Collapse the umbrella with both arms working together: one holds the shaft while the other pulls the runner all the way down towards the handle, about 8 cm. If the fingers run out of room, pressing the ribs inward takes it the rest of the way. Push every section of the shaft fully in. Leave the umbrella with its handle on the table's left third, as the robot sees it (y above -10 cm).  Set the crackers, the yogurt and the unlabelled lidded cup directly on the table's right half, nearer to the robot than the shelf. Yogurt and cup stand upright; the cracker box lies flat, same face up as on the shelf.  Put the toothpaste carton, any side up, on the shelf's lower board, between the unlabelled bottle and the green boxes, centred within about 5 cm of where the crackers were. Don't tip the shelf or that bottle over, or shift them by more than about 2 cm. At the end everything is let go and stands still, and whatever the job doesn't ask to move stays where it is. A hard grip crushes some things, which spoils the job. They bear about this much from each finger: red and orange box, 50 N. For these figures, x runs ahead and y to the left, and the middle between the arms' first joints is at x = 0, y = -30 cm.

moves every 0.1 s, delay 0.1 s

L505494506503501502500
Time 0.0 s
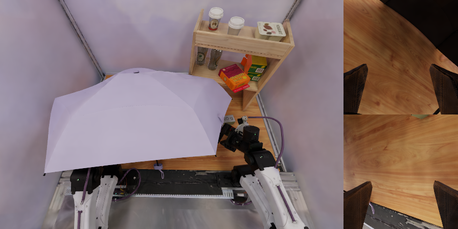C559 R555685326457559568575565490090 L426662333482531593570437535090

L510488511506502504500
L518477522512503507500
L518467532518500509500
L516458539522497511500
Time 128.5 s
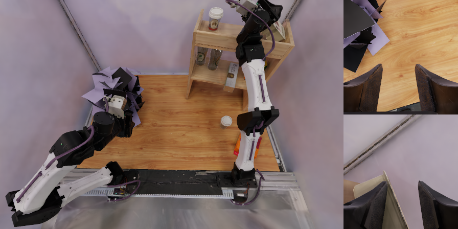C559 R602581420555475580532418452046 L453644331522551583597499475047

R516491492506491511500
R514494494505491510500
R516495493504492510500
R517495492504493509500
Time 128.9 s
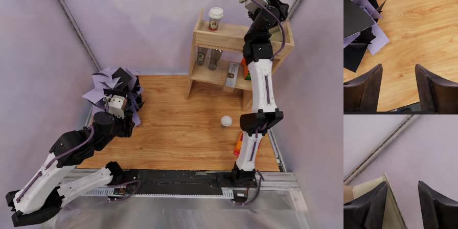C559 R605579419551474582543425450046 L453644331522551583597499475047

R519496491503494509500
R521497490503495509500
R521499490502497508500
R522501490501498508500
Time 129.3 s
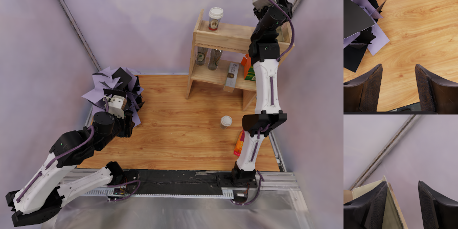C559 R608577418548474584553433449046 L453644331522551583597499475047

R518504492498499506500
R515509496497498505500
R510513500495497505500
R503513502496496505500
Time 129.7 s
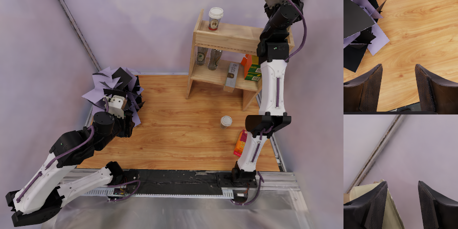C559 R614575415550472582556438445046 L453644331522551583597499475047

R505513502496496505500
R508512500496496506500
R507512501496496505500
R506512501495497503500
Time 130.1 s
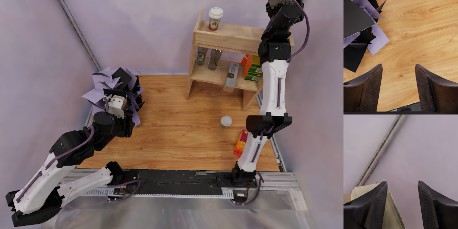C559 R615575415549473583560442445046 L453644331522551583597499475047

R504513501494498502500
R504513501494499501500
R503513502493499501500
R503513502493499501500
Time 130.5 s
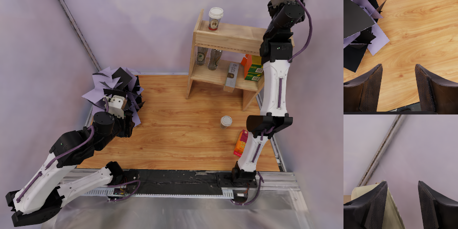C559 R615574415549473583562444445046 L453644331522551583597499475047

R503513502494499501500
R503512502494500500500
R504512502495500500500
R504512503495501500500
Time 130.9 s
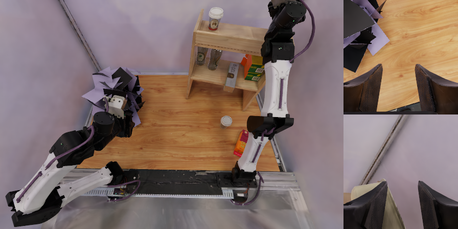C559 R615575414547474584563443447046 L453644331522551583597499475047

R504512504496501500500
R505510504497502500500
R505510504497502500500
R505509504497502500500
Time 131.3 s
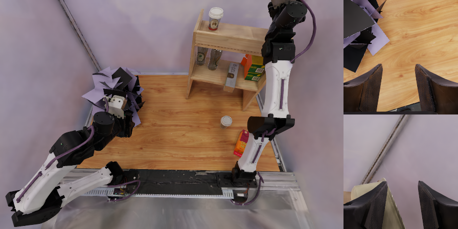C559 R614575414546475585564443448046 L453644331522551583597499475047

R505509504497502500500
R505509504497503500500
R505509504497503500500
R505509504497503500500
R505509504497503500500
R506509504497503500500
R505509504497503500500
R503507505498503499500
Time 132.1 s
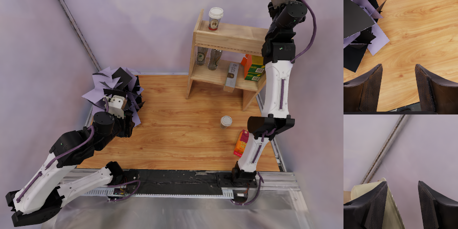C559 R614575414546475585564443448046 L453644331522551583597499475047

R501504505499503498500
R499501505500503496500
R497500505500503495500
R495498505500503494500
R493496505501503494500
R489494503501503494500
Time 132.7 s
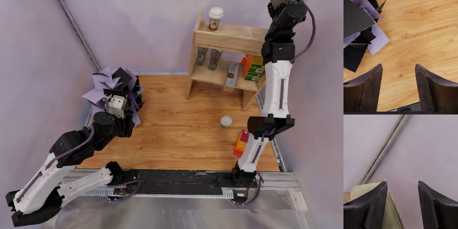C559 R615574414546474585563442448046 L453644331522551583597499475047

R485492502502503494500
R480490500503503495500
R476487499505502495500
R474485496506499498507
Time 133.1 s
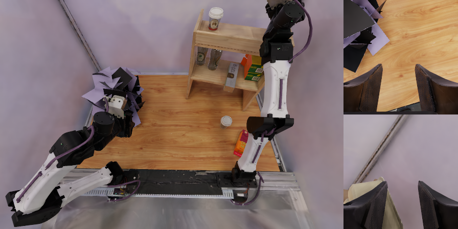C559 R614574413548475584558437448046 L453644331522551583597499475047

R473481491507496500507
R473477480507491506517
R472474473507488510513
R473474474508487511509
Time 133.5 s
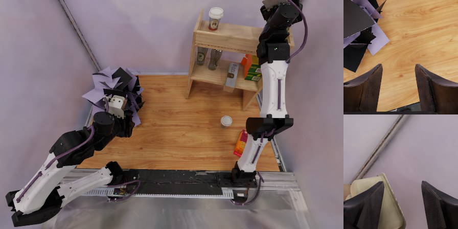C559 R611576412549478585557435450060 L453644331522551583597499475047

R473475477510484515510
R473474480513481518510
R473472484514482515507
R476474487514481517507
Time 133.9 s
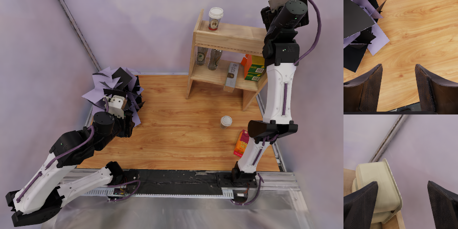C559 R610578406546488588568441456073 L453644331522551583597499475047

R476475491515481517507
R475475495515482516505
R475477495514482516507
R473478496514481517507
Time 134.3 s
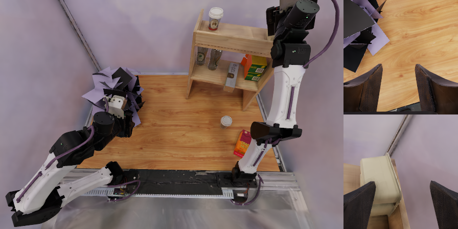C559 R611579404541492591579453460081 L453644331522551583597499475047

R474478496513481516505
R474479497512482514500
R473479498512483513500
R472477499511485509500
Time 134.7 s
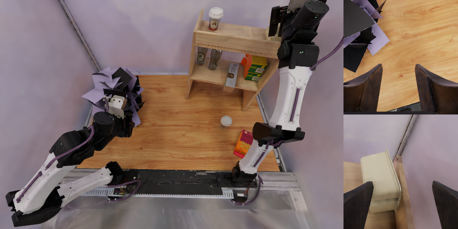C559 R611580402536496593587466465086 L453644331522551583597499475047

R472476500511487506500
R473475500511489503500
R474474500511490502500
R475473500511491501500
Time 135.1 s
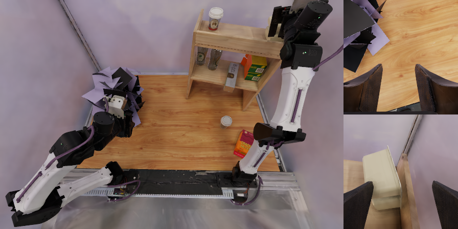C559 R611581402532497595591471469086 L453644331522551583597499475047

R476473501511491500500
R480473500511493500500
R483473499511494500500
R487473498511496499500
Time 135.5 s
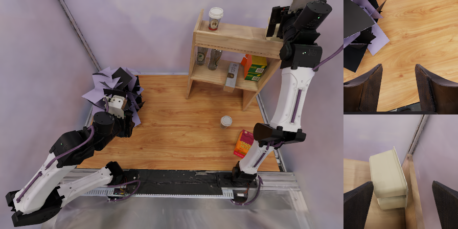C559 R609581402529498596592473472086 L453644331522551583597499475047

R494475496510498499500
R499479496508500499500
R501488498505501499500
R502497502
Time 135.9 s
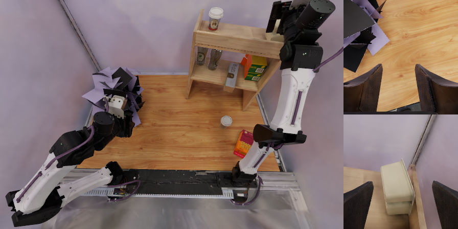C559 R605575401525489596593475473086 L453644331522551583597499475047

R502502503
R501505503
R501506503
R501507503
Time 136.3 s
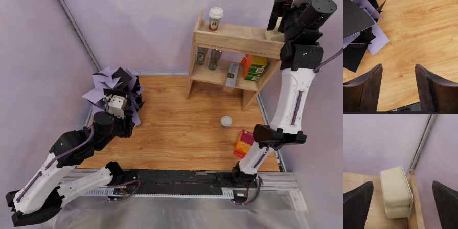C559 R605573401524486596593475473086 L453644331522551583597499475047

R501507503
R501507502
R501507502
R501506502
R501502500
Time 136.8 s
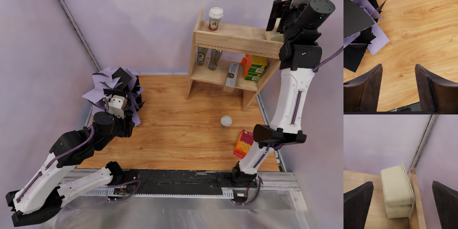C559 R605574402524487596593475473086 L453644331522551583597499475047

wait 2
R502502504500497500500
R503504509500494501500
R504507518501488502500
R506511527502483502500
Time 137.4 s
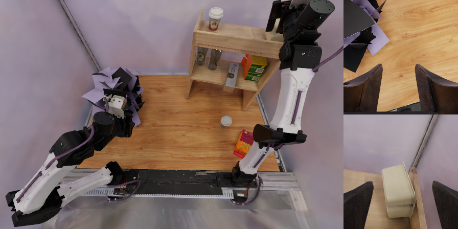C559 R605575402523488597594475475086 L453644331522551583597499475047

R507514533502481503500
R504517537502480504500
R499521534500483504500
R497518525499487503500
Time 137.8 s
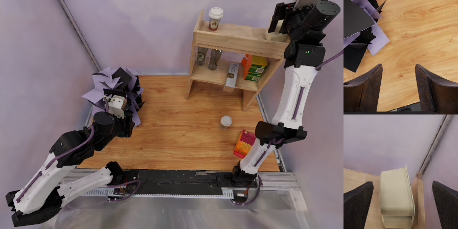C559 R608579410510489599597477488086 L453644331522551583597499475047

R497507514501491502500
R499505509500494501500
R503508509499497501500
R505511510498498501500
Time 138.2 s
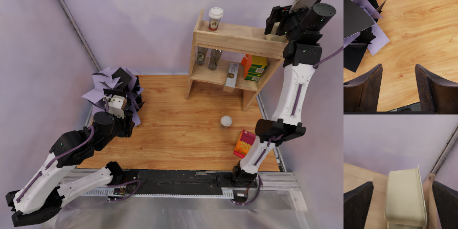C559 R606583413501491600598478497086 L453644331522551583597499475047

R506512509497499501500
R505510508
R505511506497499501500
R505512505497499501500
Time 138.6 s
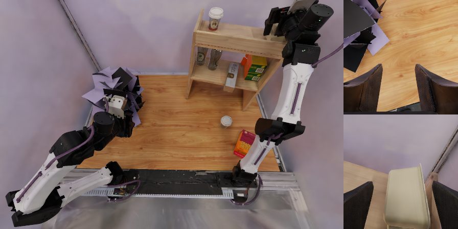C559 R607585415501493600598479497086 L453644331522551583597499475047

R505512505496499501500
R505512505497499501500
R505511505497499501500
R505508505
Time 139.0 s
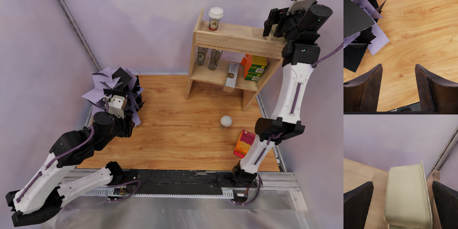C559 R607586415501495600598479498086 L453644331522551583597499475047

R505508505
R505507504
R505507505
R505506504
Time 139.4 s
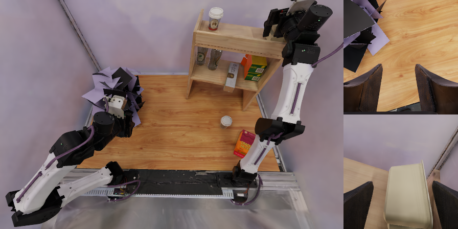C559 R607587415501495600598479498086 L453644331522551583597499475047

R504505504
R501502502
R499497499
R498493497
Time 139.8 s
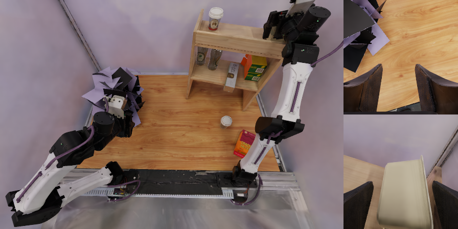C559 R608590417501498600598480499086 L453644331522551583597499475047

R499493497
R499494497
R499497498
R499498499
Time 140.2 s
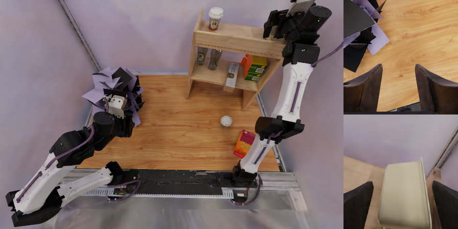C559 R608589416500497600598479499086 L453644331522551583597499475047

R499498499
R499498499
R499498499
R499498499501500500460
R499498499501500500460
R499498499501500500463
R499499498500500500487
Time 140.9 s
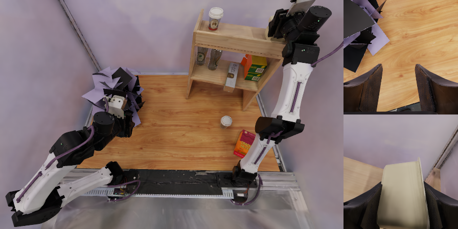C559 R608589416501497600598479499051 L453644331522551583597499475047

R500498498500500500488
R499498498500500500488
R499498498
R499498498
R500499498
R500499498
R500499498
R499499498
R499499498
R499499498
hold
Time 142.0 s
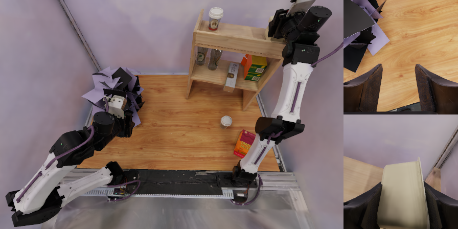C559 R608589416500497600598479499050 L453644331522551583597499475047

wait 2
R501499502
R501499502
R500494502503503499490
R499489503505507499490
R499479503510513498490
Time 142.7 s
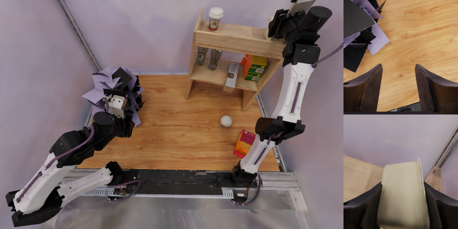C559 R608589416501497600598480498050 L453644331522551583597499475047

R497470503514519497490
R495459501518520496490
R497448498522520494490
R498441491524517492490
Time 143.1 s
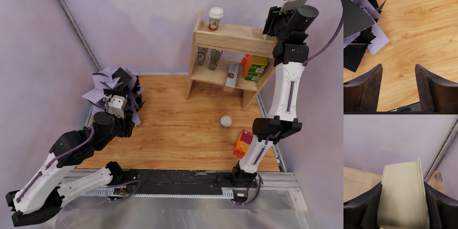C559 R604586418512491599597479486050 L453644331522551583597499475047

R499438487525513490490
R494447474518510490490
R488457463510507491490
R490468465506505493490
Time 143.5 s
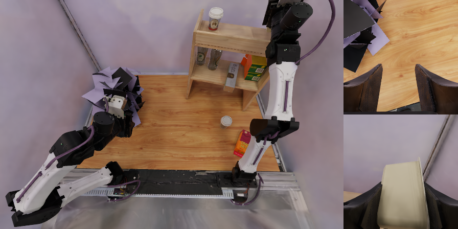C559 R602576418520475595594476474050 L453644331522551583597499475047

R488471459502504494490
R488483459497505494490
R488496464493505495490
R485504465489504495490
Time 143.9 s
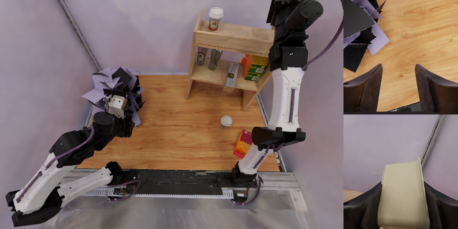C559 R597566404521471593591473470050 L453644331522551583597499475047

R486507464487504494490
R488509467487504494490
R486511465486504494490
R486511462486504494490
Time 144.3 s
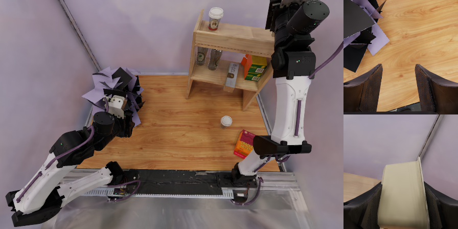C559 R592566392521478595590467472050 L453644331522551583597499475047

R487511465487504494490
R486517467488504492490
R486522468489504491490
R487527473489504490490
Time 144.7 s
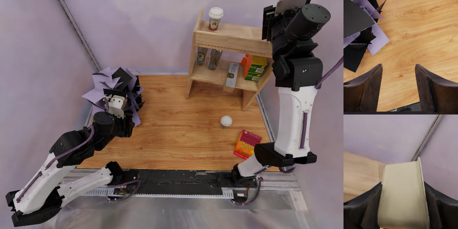C559 R585569381521488597589460476050 L453644331522551583597499475047

R487532482491504489490
R488537491492504489490
R487542498493503488490
R486538500496502488490
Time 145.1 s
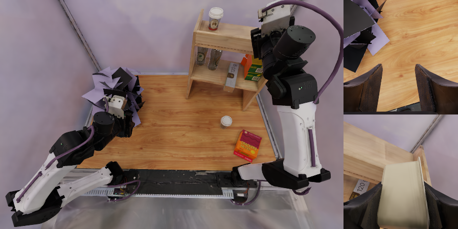C559 R581578373520496598585451481050 L453644331522551583597499475047

R486532499498502489490
R486527497500502490490
R486525496500502490490
R485528496500502490490
